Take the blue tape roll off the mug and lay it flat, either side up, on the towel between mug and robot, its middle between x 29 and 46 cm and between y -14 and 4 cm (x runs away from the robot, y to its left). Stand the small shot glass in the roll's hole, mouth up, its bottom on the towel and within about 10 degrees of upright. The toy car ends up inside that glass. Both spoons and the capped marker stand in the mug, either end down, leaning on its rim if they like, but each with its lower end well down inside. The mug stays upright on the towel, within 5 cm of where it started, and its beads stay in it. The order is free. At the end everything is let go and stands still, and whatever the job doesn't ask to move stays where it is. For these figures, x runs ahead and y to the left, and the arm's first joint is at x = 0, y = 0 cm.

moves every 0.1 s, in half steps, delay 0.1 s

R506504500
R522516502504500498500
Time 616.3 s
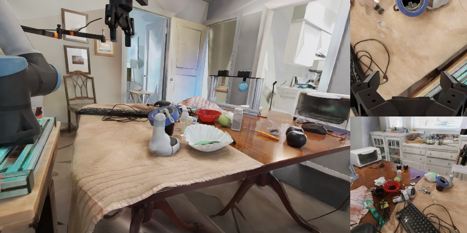C514 R449478415502600499475500403085

R546536503507502495500
R568556502512504493500
R582572501513504490500
R590582498515504489500
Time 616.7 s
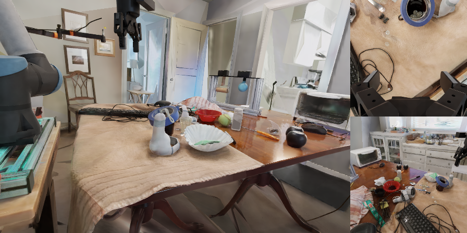C514 R459484415506600504474506404085

R593590494516504487500
R589596490518504486500
R583596486517504484500
R571592484515502485500
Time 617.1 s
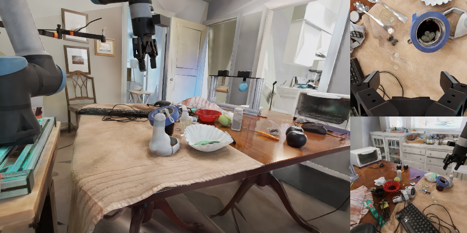C514 R476499414516598514473518406085

R560584484514502486500
R547574483512502487500
R535562486511502489500
R521546489508502493500
